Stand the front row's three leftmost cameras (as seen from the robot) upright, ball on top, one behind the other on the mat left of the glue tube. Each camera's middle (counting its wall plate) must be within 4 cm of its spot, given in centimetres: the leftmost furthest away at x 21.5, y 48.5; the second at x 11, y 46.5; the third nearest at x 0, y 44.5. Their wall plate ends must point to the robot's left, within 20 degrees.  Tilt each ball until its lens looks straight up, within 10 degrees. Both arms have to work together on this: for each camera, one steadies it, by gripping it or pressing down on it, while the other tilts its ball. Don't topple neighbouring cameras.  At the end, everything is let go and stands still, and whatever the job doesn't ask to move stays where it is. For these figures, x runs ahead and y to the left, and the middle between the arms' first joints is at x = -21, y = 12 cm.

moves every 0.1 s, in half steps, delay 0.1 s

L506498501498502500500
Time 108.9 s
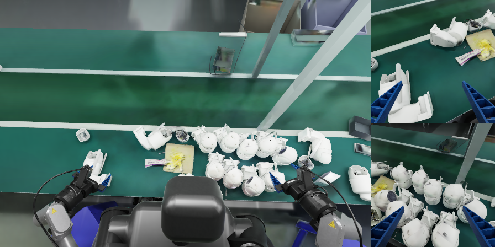C565 R598724300473557578594499533101e593702189 L392756304532560573591503458101e403730203

L514496502
L546488507490508497500e464460489
L572482512481512497500e441442495
L603478511473520498500
L620472517471522496500
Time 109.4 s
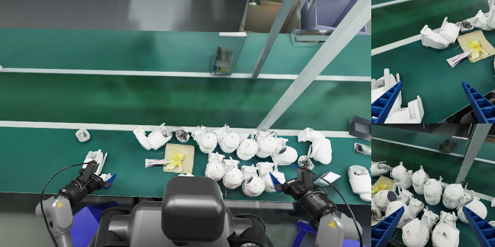C565 R598724300473557578594499533101e593702189 L405753306539568563588494452101e393721207

L628468522471526496500e401426583
L628466522471526496500e399408608
L630468515469526496500
L628466520471526496500
L628468520473526496500
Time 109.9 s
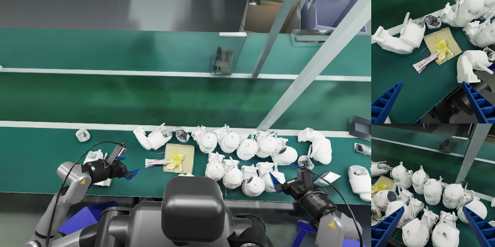C565 R598724300473557578594499533101e593702189 L439744311553578533575474440101e375704234

L624470520475524498500e492400669
L623484512486522502500e518444653
L624498508493522505500
L631514495505524507500
L632526489516524510500
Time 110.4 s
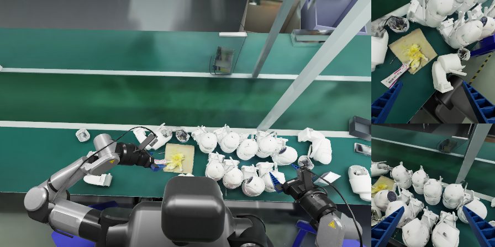C565 R598724300473557578594499533101e593702189 L470743314556582514565468431101e380696271

L630536479518524510500
L632538477518522510500
L630538477518522512500
L630538477518524512500e630512588
L626540477516522512500e634498573
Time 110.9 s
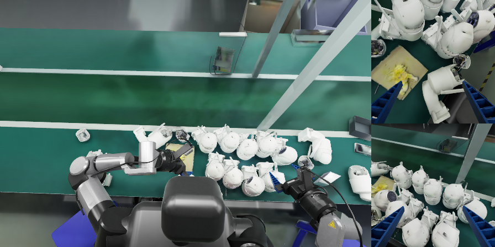C565 R598724300473557578594499533101e593702189 L503752310550585517553485417101e406707296

L624542480516520512500
L607536482514518510500
L588530483514514510500
L553518492509508507500e563470519
L529508492505506503500e531462516
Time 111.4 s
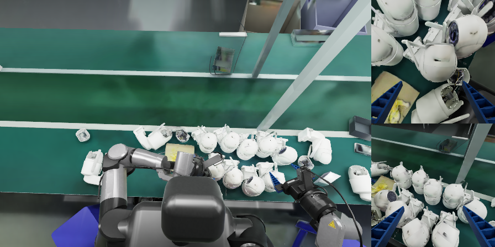C565 R598724300473557578594499533101e593702189 L528761306546586520542499409101e432708306

L507504503
L502502500
hold
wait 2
L504504501
L507510503
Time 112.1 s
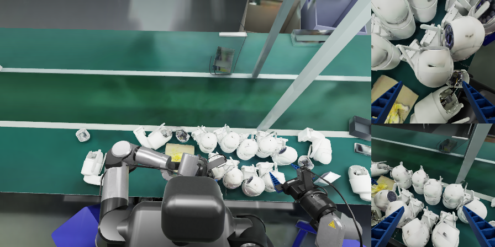C565 R598724300473557578594499533101e593702189 L529761306545587521542501409101e435704307

L519526505
L527542506498502500500e520506499
L527550504e522510497
L524546509
L521540507
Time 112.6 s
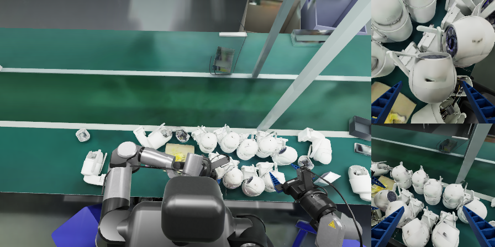C565 R598724300473557578594499533101e593702189 L535770308546586521541500409101e440706307

L517538506
L510526503
L506516499
L502506500
hold
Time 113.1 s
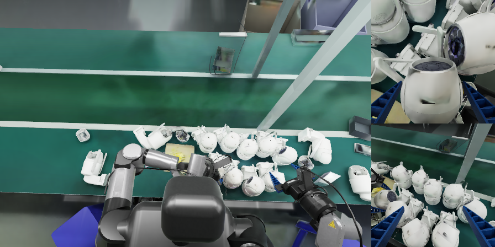C565 R598724300473557578594499533101e593702189 L538775309546587521541500409101e442709305

hold
hold
R500500500500500500484 L500502500500500500460
R500500500500500500484 L500502500500500500460
R500500500500500500491 L500502498500500500460
L500502498500500500460
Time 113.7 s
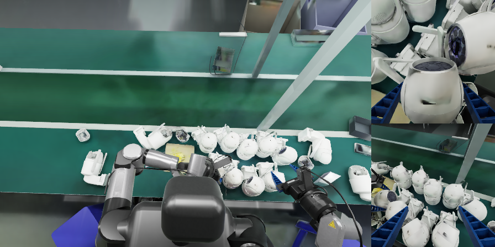C565 R598724300473557578594499533086e594702189 L537775309546587521541500409090e442709305

R497498507500498500500 L498498498500500500460
R494494511500494500500 L496496499
R481482537500480498500 L488482500
R470472559499468496500 L482468501500500498490
R458460585499456492500 L475446506496496488490
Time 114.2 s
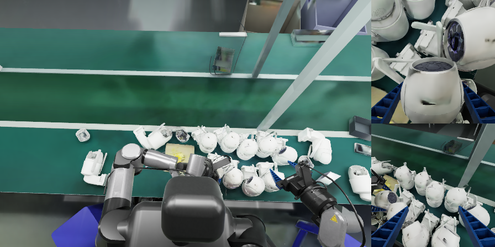C565 R595720306464558573589497545086e600698199 L535774308545587520541500409090e437708305

R450452600499448492500 L468434505491494483490
R443448607499446494500 L458432502484488474490
R443450605501450496500 L455430498481486466490
R431458595511468506500 L449430499477484465490
R424466586518484515500 L449428497476484463490
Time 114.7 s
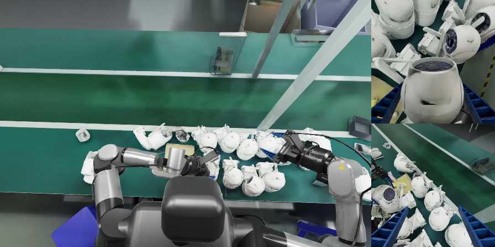C565 R582709329441558556565493576086e616685226 L525759307560579513546479414090e419707303

R409480570526498526500 L449428499478482463490e389516435
R400484565532510536500 L447430500476482463490e396514426
R388488553534512541500 L448432502476482463490
R388486553535514543500 L444434504479482465490
R388492547532512540500 L438446515484480472490
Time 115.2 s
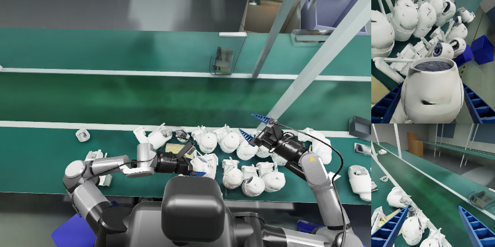C565 R556703350433517572572492569086e615694235 L511741306583555507544443431090e391706285

R389498541531510534500 L430458531487478480490
R392524520521506521500 L418474550492474487490
R395548501513504508500 L411486566497470494490e453470430
R403574484505502495500 L406496572498468500490e462470435
R407588471498502488500 L406496572498468500490
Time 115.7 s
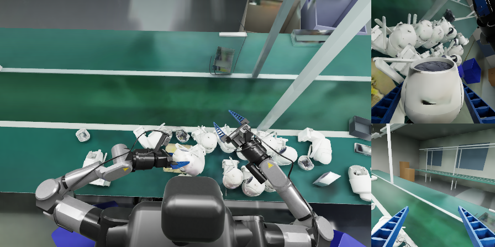C565 R534710355438495578578490561086e610713242 L492736316585548521551434445090e377699268

R408596465495502482500 L404496575500468500490
R408598463497500480500 L404496577500468500490
R406596465497498478500e474526558 L404498575500468500490
R402588468497498478500 L404496575500468500490
R392570469498496470500 L406496572500470500490
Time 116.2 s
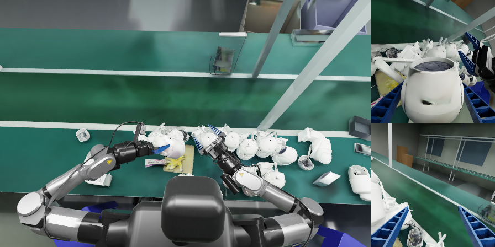C565 R510737347441509580577475559086e604715257 L465737336575549545565433464090e371690257

R383560473500494462500 L406494572500470502490
R373540476504490455500 L420494562500474502490
R372536478501490451500 L435492552502480500490e499504492
R388524482502490457500 L462492532502488500490e499510496
R403518484503490463500 L483492519502492500490
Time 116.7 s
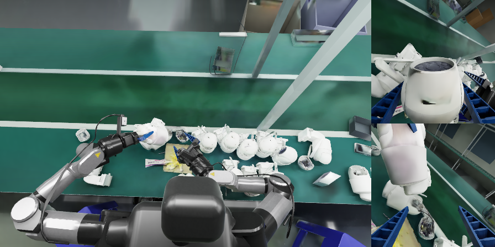C565 R482750342446532578558447562086e587721279 L447737349564550558572434478090e371687253

R440510493503494477500 L497490508
R465502495503496490500e462512514 L501492506
R492504499e486512498 L503492504
L503490504
L503488506
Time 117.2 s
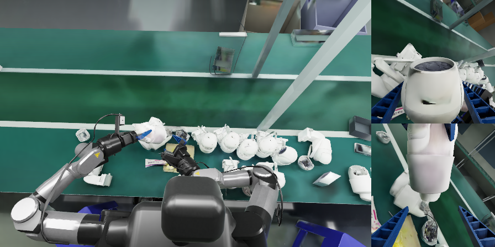C565 R474752341448537577549440563086e575723286 L446737350563551559572434480090e371688253

L501488506
L501492504
L500496502
hold
hold
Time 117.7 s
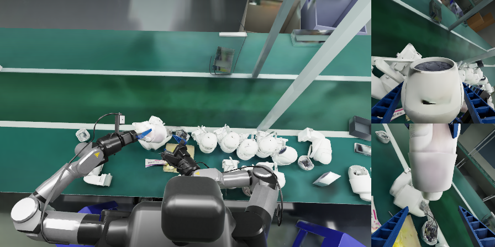C565 R474752341448537577550440563086e574723286 L446736350563550559572434479090e371688253

hold
R495504507
R490506514
R475516534501500504500
R463522552503500506500
R460524556
R457518555503500504500
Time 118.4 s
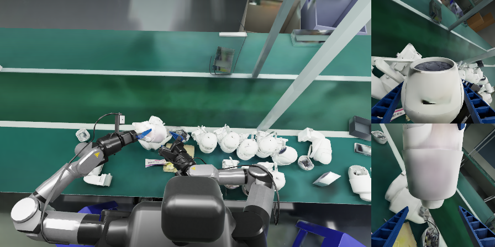C565 R468757349447536577551441563086e569725288 L446736350563550560572434479090e371688253

R460510546
R465506539
R475502524
R484498514
R493500507
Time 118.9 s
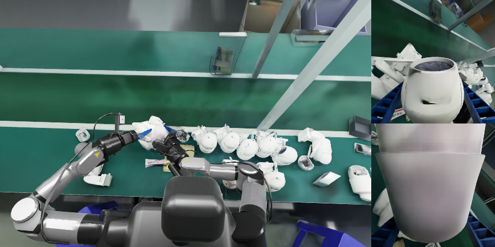C565 R461759358447535577552441562086e561725290 L446736350563550560572434479090e371688253

R496498503
hold
hold
R498498500500500500460
R498498500500500500460
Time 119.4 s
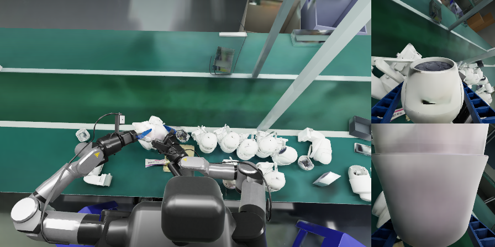C565 R460759358447535577552441562080e561725290 L446736350563550560572434479090e371688253

R500498500500500500460
R502498502500500500460
R502498502500500500460
R502498502502500500460
hold
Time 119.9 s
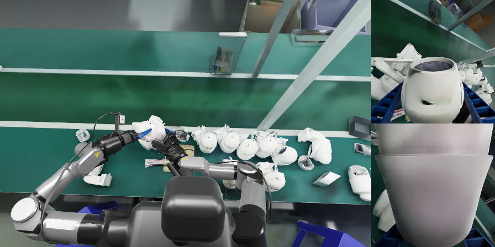C565 R460759358446535577552441562059e561725291 L447736351563549560572434479090e371688253

hold
hold
hold
L498502500498500500514
L500502500498500500506
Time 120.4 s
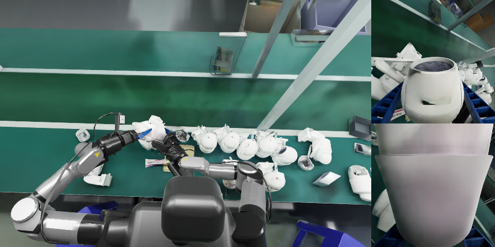C565 R460759358446535577552441562059e561725291 L447736350563550559572434479090e371688254

L498500502496502503505
R495498497 L501494504494506503500
R495498497 L498486516483514507500
R495498497 L498480525475520510500
R496498499 L497470533473524510500
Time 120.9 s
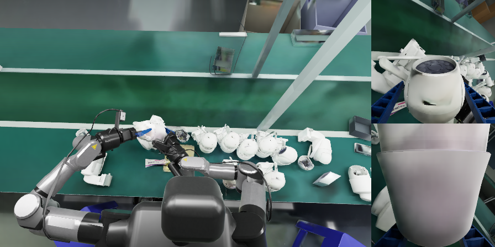C565 R461759358447535577552441562059e561725290 L445736352565561546574436481096e373689261

R496498499 L499468533473526508500
L504472526482520505500
L507478517492510501500
L505490507
L505496503
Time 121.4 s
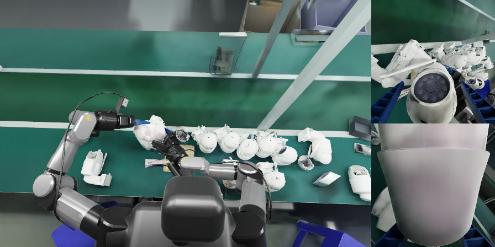C565 R460759358447534577552441562059e561725290 L444731357566569528575436480096e380691277

hold
hold
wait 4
L498500500499502496460
L498500502499502494460
L497498505499500494460
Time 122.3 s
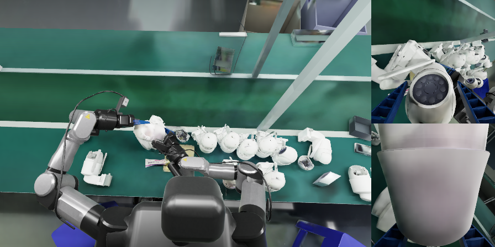C565 R460759358447534577552441562059e561725290 L444731357568568527573435480065e381692278

L499498504499500492460
L500498502499500494460
L502498500499500496460
L504496499
L504496499
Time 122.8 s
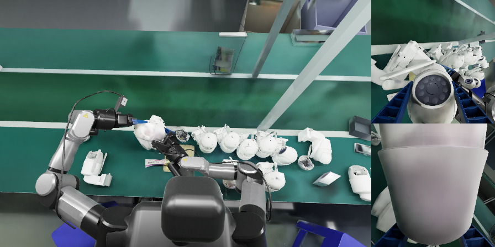C565 R460758358447534577552441562058e561725291 L443731358569567527572433480065e379692275

L500494498509492495490
L497490496519482493490e465486438
L493490493525476492490e458476417
R499502496 L492490489527474492490
R499504496 L490492487527474492490
R500504498 L490492487527474492490
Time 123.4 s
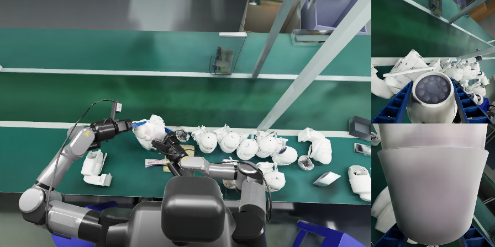C565 R460758358447534577552441562058e561725291 L442729357565553555571433480065e373687260

R500504498 L492494487527474492490
L492494485527474492490
L492496485527474492490
R502504502 L494496485527474492490
R504504501 L496498484527474492490
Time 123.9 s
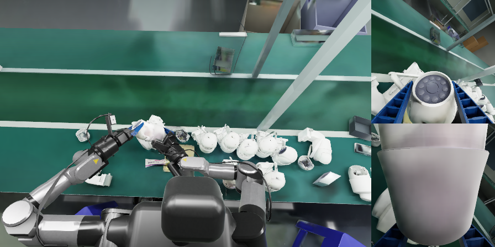C565 R460758358446534577552441562058e561725291 L440728355553533578571433480065e370680249

R504502501 L495498482527474494490
R505502503 L498498484527474492490
R505500505 L496498486529472490490
R505500505 L496498486529472490490
R505498505 L498498486527474490490
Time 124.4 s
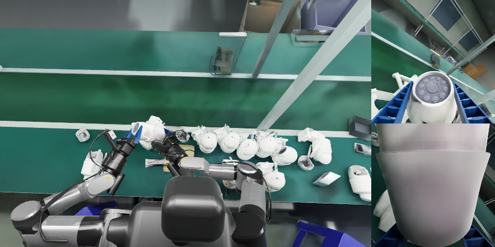C565 R460759357446534577551441563058e561725290 L438727351531505595572433480065e370691246

R505498505 L499500490519482493490
R505498503 L501500494512490496490
R503498504 L501498496506496499490
hold
hold
